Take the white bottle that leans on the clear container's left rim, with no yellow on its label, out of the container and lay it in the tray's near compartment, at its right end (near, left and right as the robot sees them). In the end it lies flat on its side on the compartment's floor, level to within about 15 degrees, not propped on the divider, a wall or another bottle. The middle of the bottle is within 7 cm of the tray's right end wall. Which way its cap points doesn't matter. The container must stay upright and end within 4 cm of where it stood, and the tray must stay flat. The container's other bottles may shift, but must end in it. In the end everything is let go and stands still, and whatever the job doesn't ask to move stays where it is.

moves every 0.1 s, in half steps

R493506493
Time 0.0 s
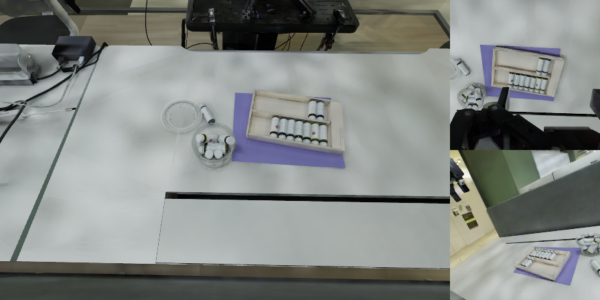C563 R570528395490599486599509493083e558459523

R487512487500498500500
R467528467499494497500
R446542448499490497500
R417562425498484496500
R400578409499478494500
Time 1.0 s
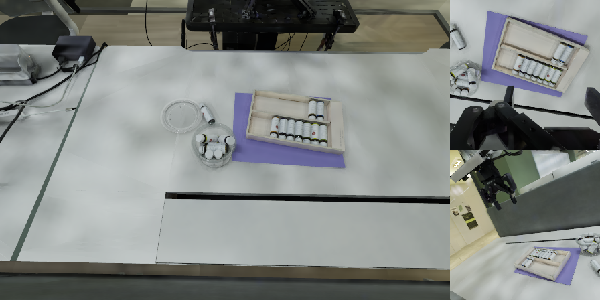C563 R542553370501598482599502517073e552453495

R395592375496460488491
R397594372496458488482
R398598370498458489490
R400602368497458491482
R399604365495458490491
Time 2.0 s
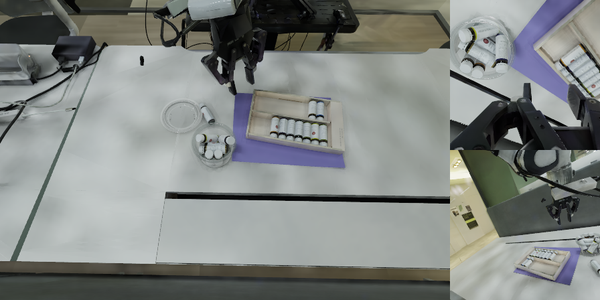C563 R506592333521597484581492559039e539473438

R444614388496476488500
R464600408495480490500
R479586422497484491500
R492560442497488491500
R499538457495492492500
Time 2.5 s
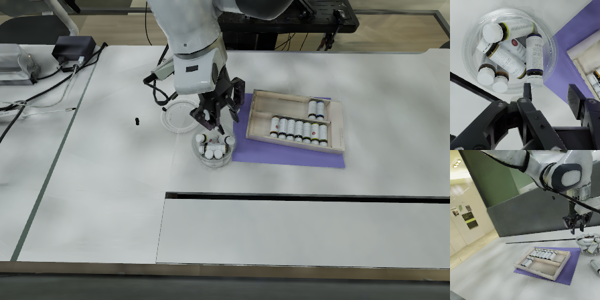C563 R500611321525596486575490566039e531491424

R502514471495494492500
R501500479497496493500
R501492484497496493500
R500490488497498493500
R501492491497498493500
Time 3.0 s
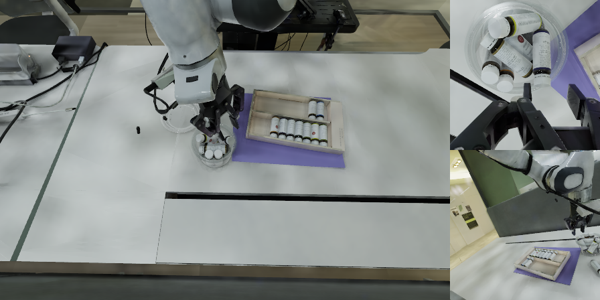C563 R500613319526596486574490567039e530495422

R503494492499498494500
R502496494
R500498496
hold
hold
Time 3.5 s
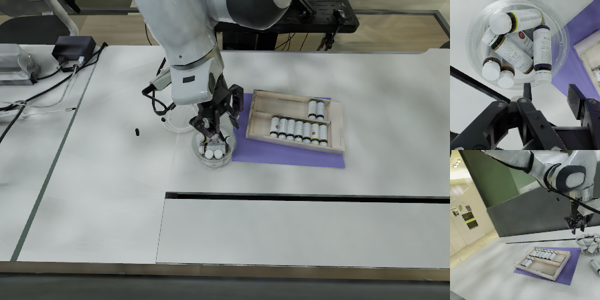C563 R500612318528595486573489567039e529495422

hold
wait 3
R500506500
R500514500
R502528497
R504542493
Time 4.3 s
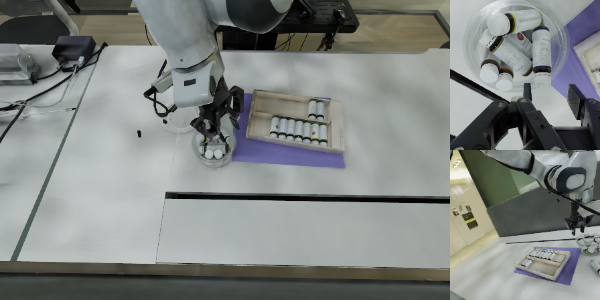C563 R500614318529595487573488568039e529497422

R505544492
R503544488
R500532488
R499522487495500504500
R496512488495500504500
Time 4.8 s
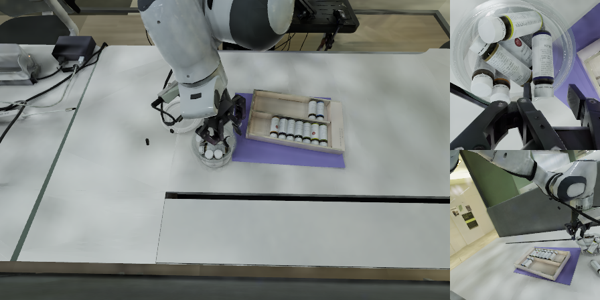C563 R502620318529595487572487568039e529500420

R495506490
R494502491
R494502491
R493502493496502502461
R496502495496502502461
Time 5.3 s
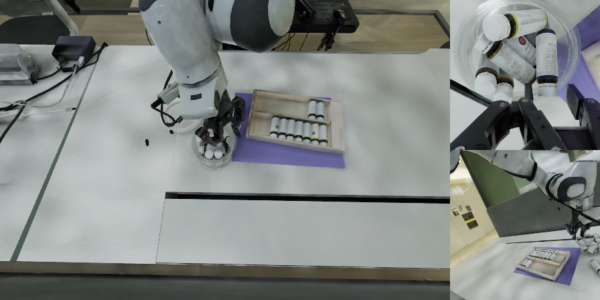C563 R501621317528595486572488568032e529501420

R497502498499500502463
R500502500500500500472
R499502502500500500479
R499502502500500500479
R499502502500500500479
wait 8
R499494502
R499486502
R497462501
R497436501
R496406500
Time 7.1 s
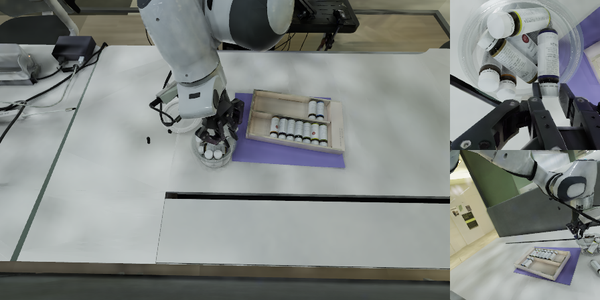C563 R501619316528595484573490568021e528500420

R497380501
R510372514505496503490
R519372529509494508490
R546406558515490517490
R569438585521486526490
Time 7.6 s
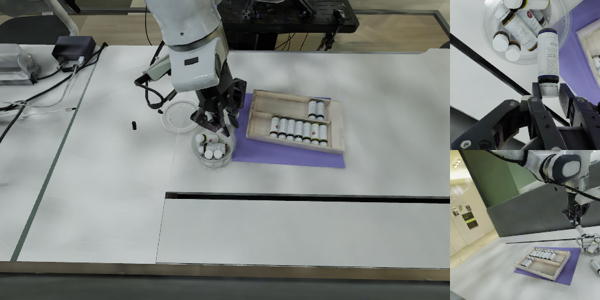C563 R501601315524596485569494572021e532491425

R595476611527476539490
R608498625528470549490
R608514627527466558490
R603520628526464562490
R592526626525464564490
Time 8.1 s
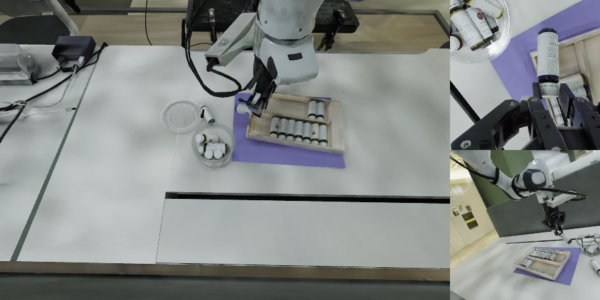C563 R521606332493600504550500586021e549481429

R584528621524464563490
R576538614520464561490
R569544607519466560490
R557548592515472550490
R546554575512476544490
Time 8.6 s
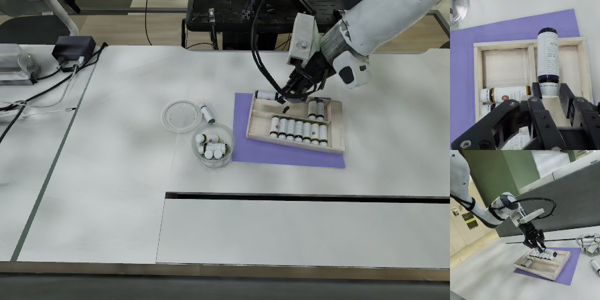C563 R538618352457590512525499597021e568480431

R527550551506484535490
R512546534503490528490
R496530517499496521490
R490516505497498515490
R486498496495502511490
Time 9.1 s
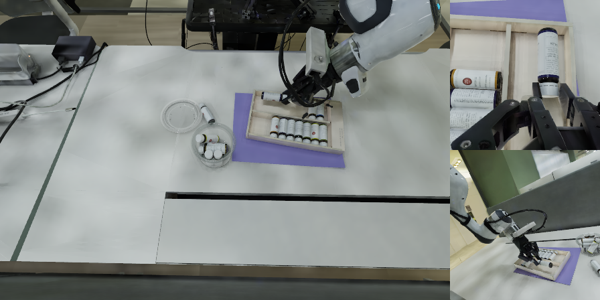C563 R543629359446583513517496598021e577486429

R485486490493502510490
R487478487492504509490
R490478486492504509490
R490478489493504507490
R492478490493504507490
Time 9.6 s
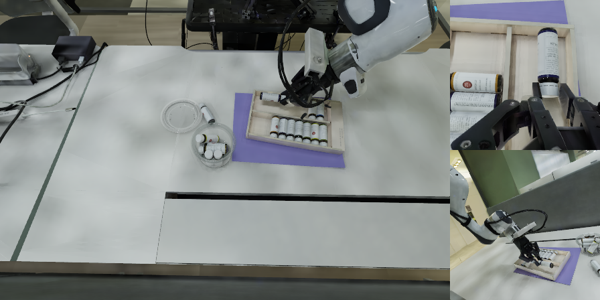C563 R542629359445583512517497598021e577486429

R494480491494502506490
R496484495
R498488499
R501492503
R500494504
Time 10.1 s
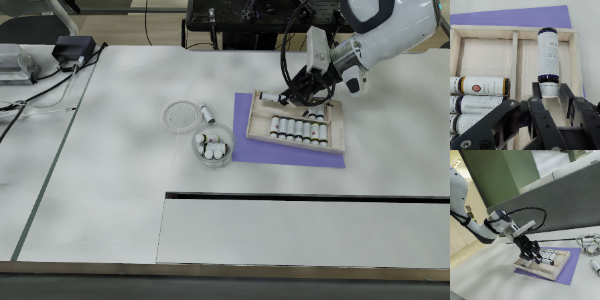C563 R542628357443582510518500598021e578486430

R500496504
R498496506
R500498507
R499498509
R500500507
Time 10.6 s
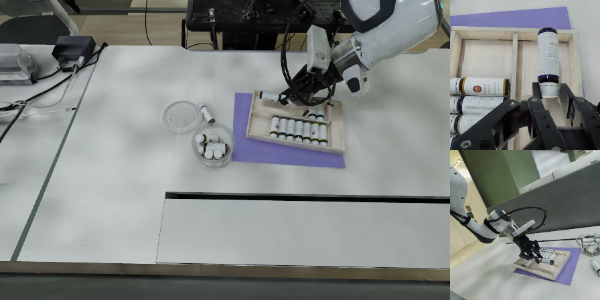C563 R542627357443582511518500598021e578485430

R501500506
R500500504
hold
hold
hold
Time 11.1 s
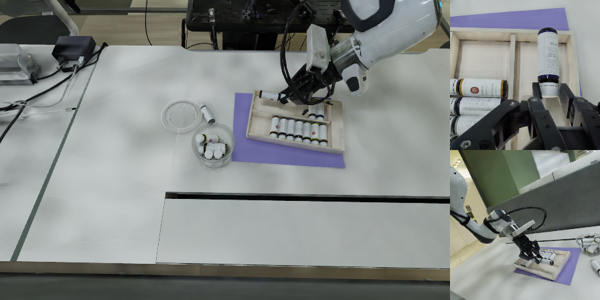C563 R541627358443581511518500598021e578485430

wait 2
R500510500
R498518499
R497532501
R497544498501500503490
R496552495
R497558491
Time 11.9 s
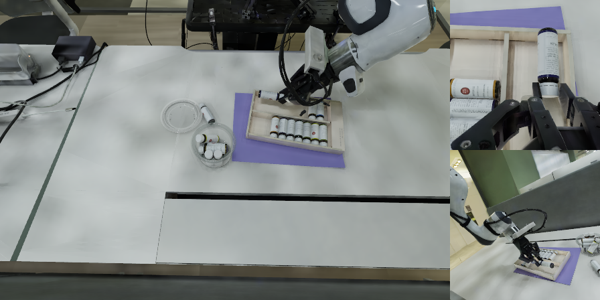C563 R541630360443581513518498598021e578486429

R498554484
R497550479
R499540476
R499534476
R499528476
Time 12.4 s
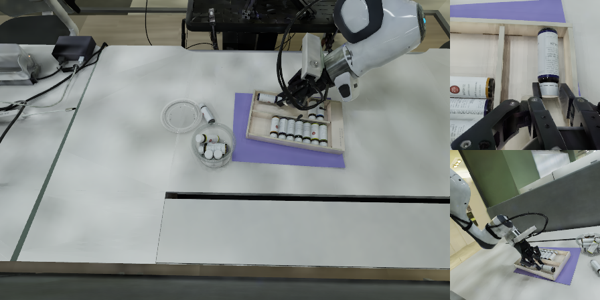C563 R541634361442580513518497598021e579489427

R499526476
R499524476
R501524477
R501524477
R500524478
R498522482
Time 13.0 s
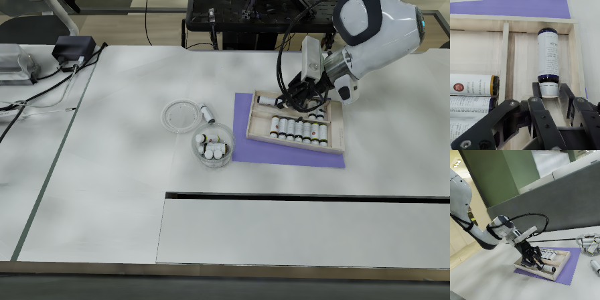C563 R541636360442581512518499598021e579491427

R499516487
R500508493
R500500496
hold
hold
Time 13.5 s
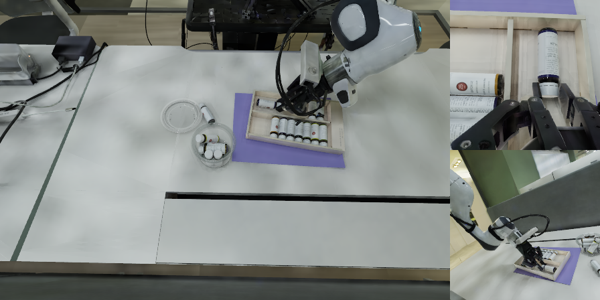C563 R541637358442581511518499598021e579492425

R502500501500500500517
R502500501500500500517
R502500501500500500517
R501500503500500500510
hold
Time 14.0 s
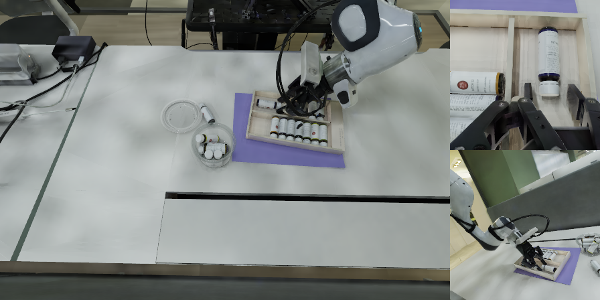C563 R541637358442581511518500598038e579492426

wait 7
R501488503
R501476503
R502446501
R503416502
R508382505503500499540
R512360510503500499540
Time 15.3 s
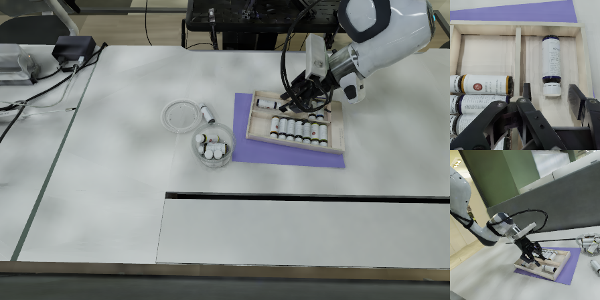C563 R542629355442581510519501598044e578488428

R516364515504498498540
R519378519506498499534
R515410524507498500526
R513438525507498500517
R508466524507496500509
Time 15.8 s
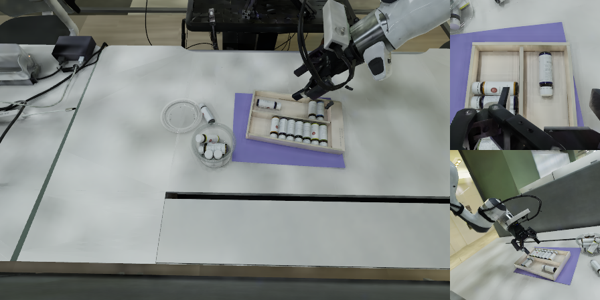C563 R544612355442581510520503598082e575478436

R505480522507496500500
R501486520507496500500
R502488518507496500500
R502486516507496500500
R503486514507496500500
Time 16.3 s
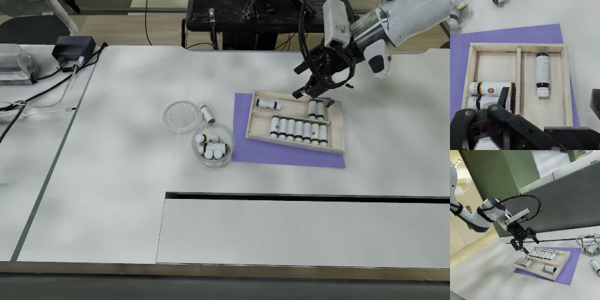C563 R544611356442581510519501598083e575477437

R504486512
R503488509
R503494507
R501498506
hold
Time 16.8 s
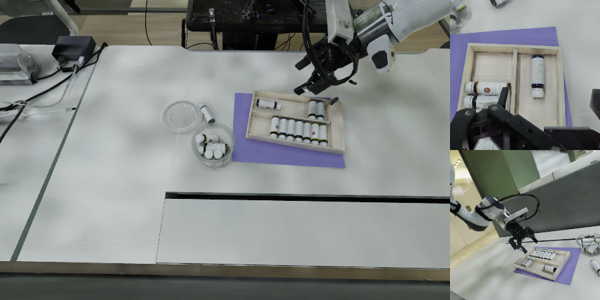C563 R544609358442581511517499598083e575475438

hold
hold
hold
hold
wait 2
R499502497
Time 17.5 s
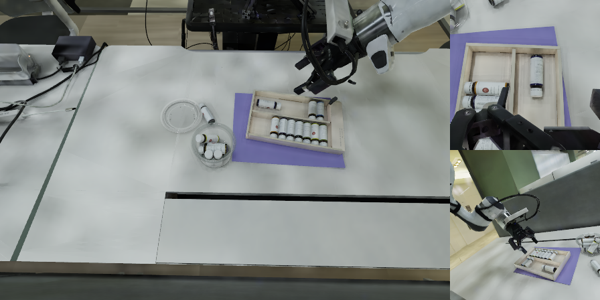C563 R544609358442581511518499598083e574475438

R499502497
R500502496
R500502496
R500502496
R500502496
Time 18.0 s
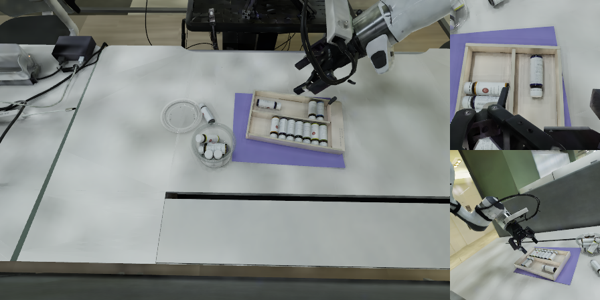C563 R544609358442581512518499598083e574475438

R500502496
R500502496
R500502496
R500502496
R499502494
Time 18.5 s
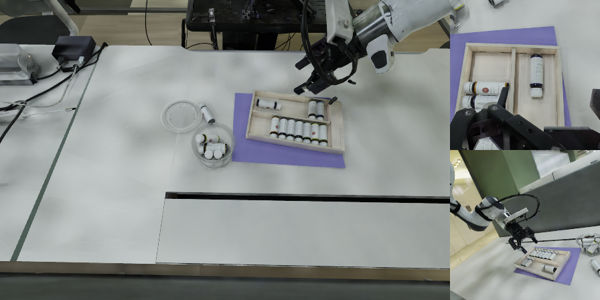C563 R545609358442581511518499598083e575475438

R498502496
done
